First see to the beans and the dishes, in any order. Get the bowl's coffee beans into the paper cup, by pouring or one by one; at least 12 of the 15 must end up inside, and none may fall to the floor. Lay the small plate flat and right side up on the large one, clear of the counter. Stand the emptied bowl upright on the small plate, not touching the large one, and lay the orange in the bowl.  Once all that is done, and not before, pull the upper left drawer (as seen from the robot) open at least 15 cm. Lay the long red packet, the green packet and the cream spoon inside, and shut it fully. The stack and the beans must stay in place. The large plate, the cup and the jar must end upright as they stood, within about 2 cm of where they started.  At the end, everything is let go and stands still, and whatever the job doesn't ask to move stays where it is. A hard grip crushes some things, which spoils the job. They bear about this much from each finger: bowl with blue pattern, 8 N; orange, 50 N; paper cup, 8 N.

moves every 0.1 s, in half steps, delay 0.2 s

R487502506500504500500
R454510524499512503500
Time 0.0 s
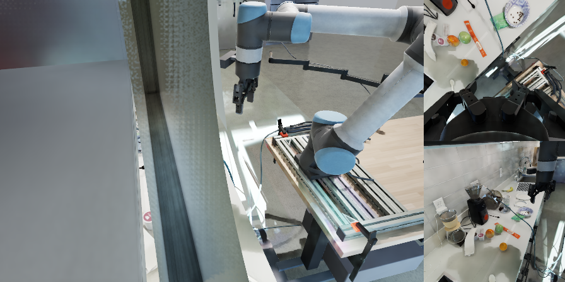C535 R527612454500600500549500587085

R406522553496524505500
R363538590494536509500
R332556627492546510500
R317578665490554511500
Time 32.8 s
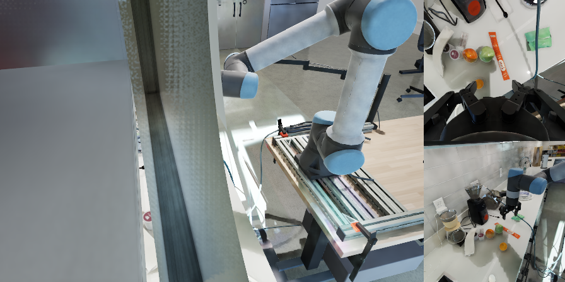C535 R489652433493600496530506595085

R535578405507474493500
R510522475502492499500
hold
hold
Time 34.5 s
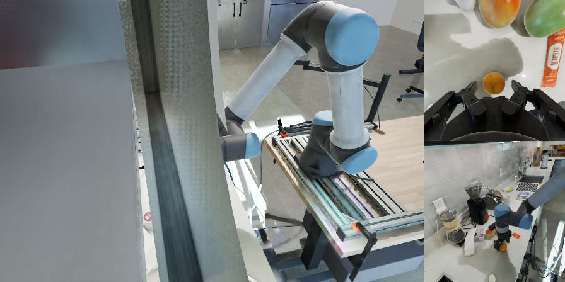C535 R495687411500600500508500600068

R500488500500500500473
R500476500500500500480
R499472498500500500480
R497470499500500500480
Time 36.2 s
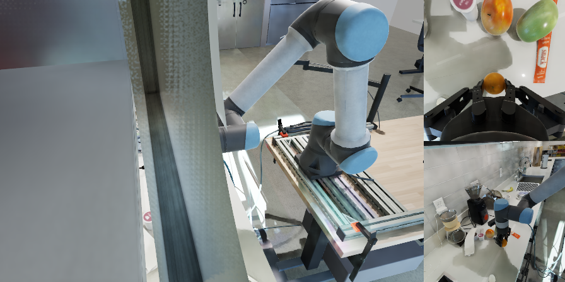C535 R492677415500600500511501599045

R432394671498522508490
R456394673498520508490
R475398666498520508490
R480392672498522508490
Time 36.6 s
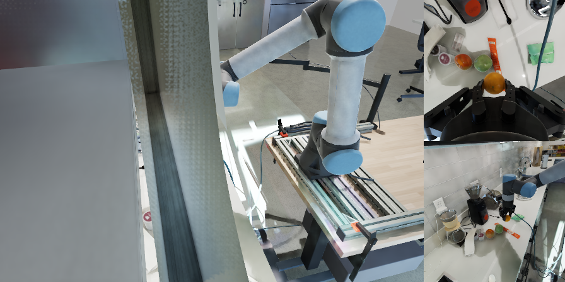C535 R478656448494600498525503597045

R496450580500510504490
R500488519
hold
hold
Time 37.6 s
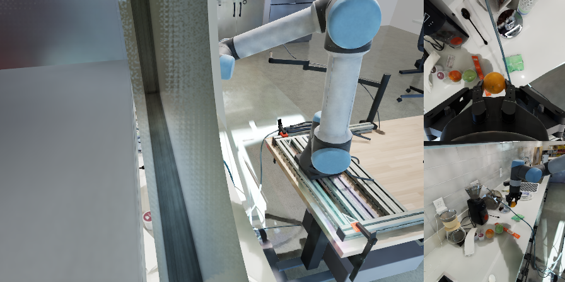C535 R469642476488599498537506593045

R344522731502528511490
R349538770503532512490
R406530683503520508490
R423542698503522508490
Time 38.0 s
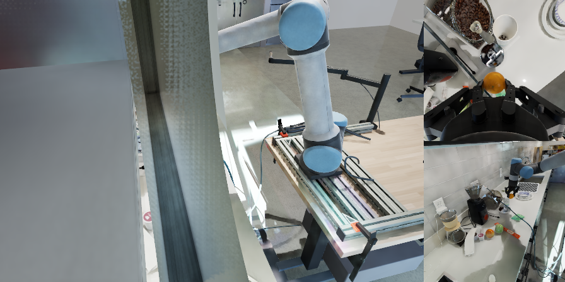C535 R441644515482598502551508586045

R432556732503524508490
R442550707503522508490
R466558700503520508490
R482568714503522508490
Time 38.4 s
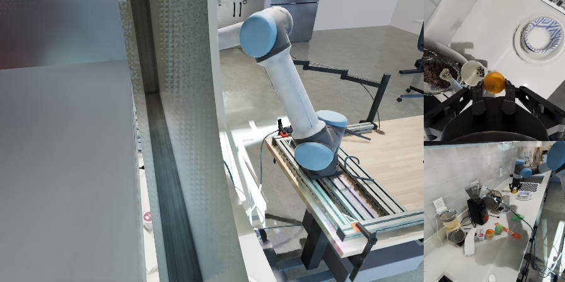C535 R428653555477597507563509577045

R487588776504528510490
R509582732504522507490
R517568675503518505490
R515546608502510503490
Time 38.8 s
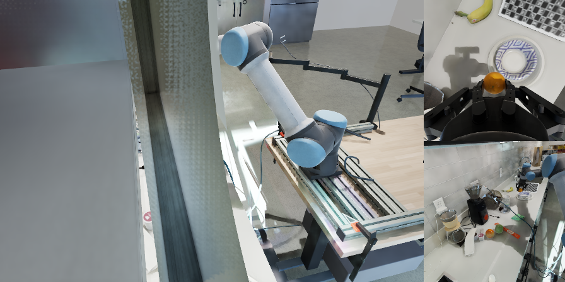C535 R426665594474596513572511568045

R508524547
R505510511
R501506502
R500506500
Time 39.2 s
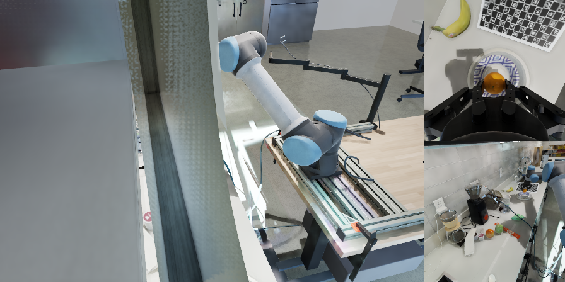C535 R428670608473595515575511565045

R500506500
R502506499
R502506499
R500504500
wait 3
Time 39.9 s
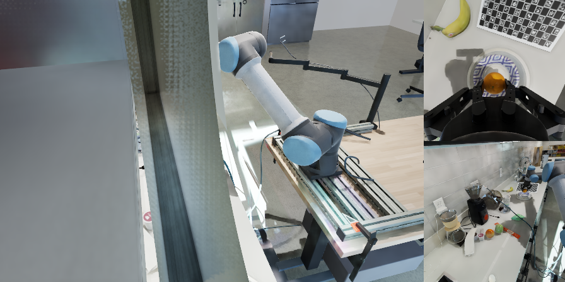C535 R428671608473595515575511565045

hold
R494530506
R483586515
R480608517
R486570511
R494520501
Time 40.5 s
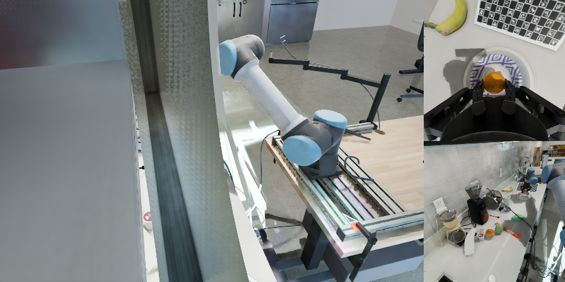C535 R426683610473595515575511565045

R497498499
hold
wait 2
R499498498500500500521
R499498498500500500521
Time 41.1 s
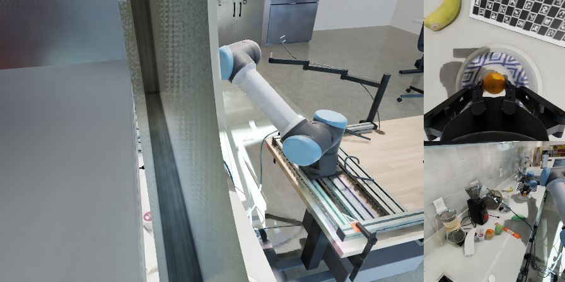C535 R425685610473595515575511565045

R499500498500500500521
R499500498500500500514
R503488498
R507476496
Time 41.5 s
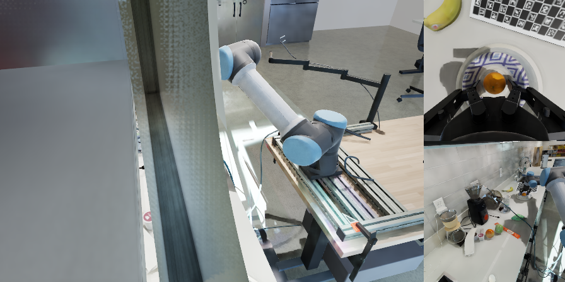C535 R425685610473595515575511565065

R509470495
R508468497
R510466496
R511464498
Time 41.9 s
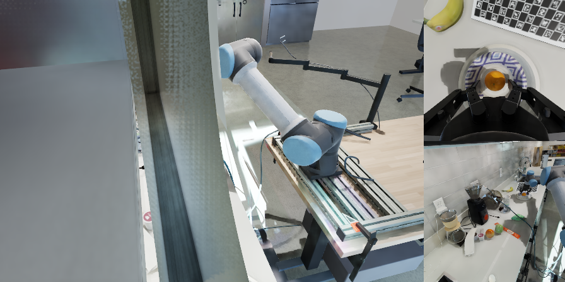C535 R426682609473595515575511565066

R512464497
R511464498
R511464498
R507476500
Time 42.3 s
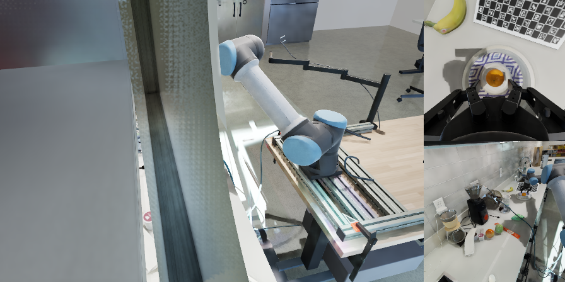C535 R427676608473595515575511565066

R506486501
R504494502
R504492502
R504494502
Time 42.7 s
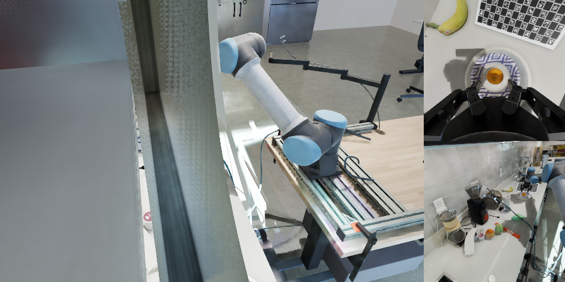C535 R428674608473595515575511565066

R501494502
hold
hold
hold
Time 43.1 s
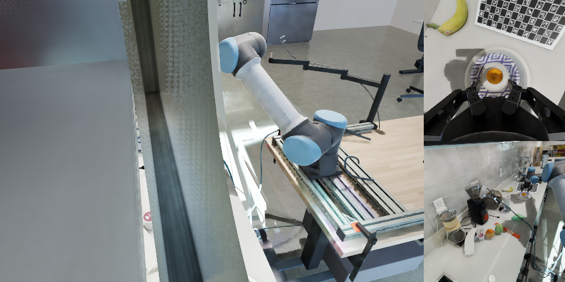C535 R428673608473595515575511565066

hold
R499496494
R495488473500498500500
R487478440502494499500
R481466404503490498500
R478454373504486500500
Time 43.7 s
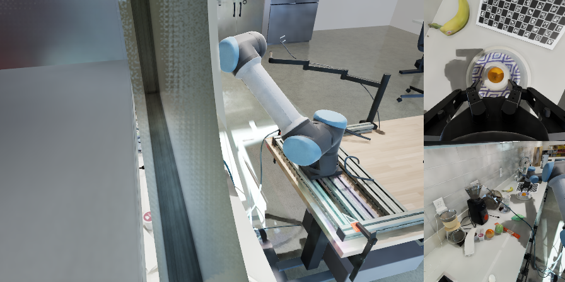C535 R428672606473595514575511566066

R481446345504482500500
R488440317506480499500
R501438292506478499500
R517438276508476497500
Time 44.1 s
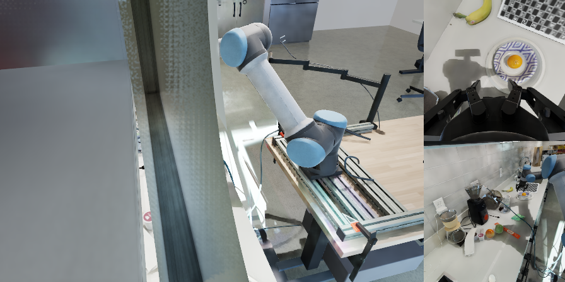C535 R424662578472595514567509574066

R536440261506472499500
R557444253508472497500
R581452250509470499500
R603462253509470499500
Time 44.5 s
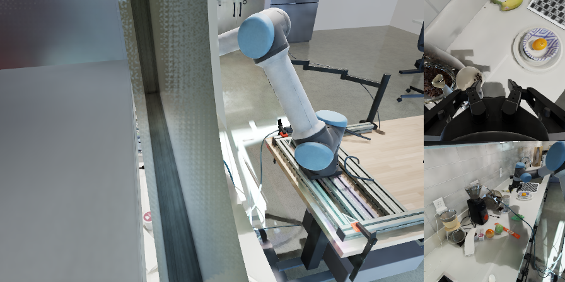C535 R430651536471595513554505584066

R626472260509470499500
R645482271507470500500
R661494290507470500500
R671506309508470502500
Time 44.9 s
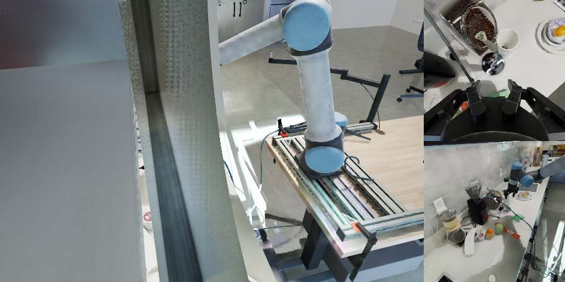C535 R452645492469594513537500593066

R678516331508472502500
R680526354508472502500
R677534379507474500500
R669540400507476500500
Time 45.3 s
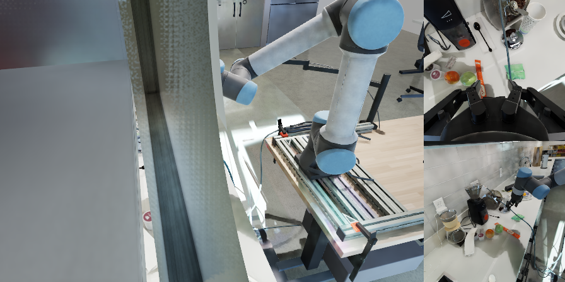C535 R484647459465593511520496598066

R655542420506480501500
R640542437506482501500
R619540452504484502500
R597536466504486502500
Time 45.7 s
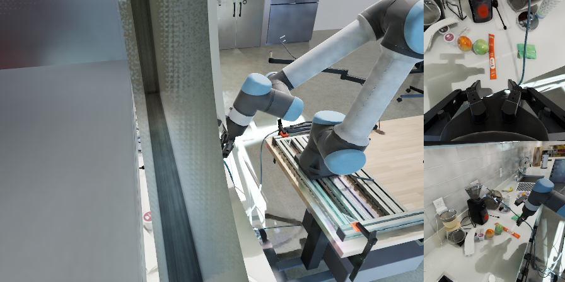C535 R513654443463592509506492600066

R571528477503490501500
R542518488503494501500
R518508496
R504504500
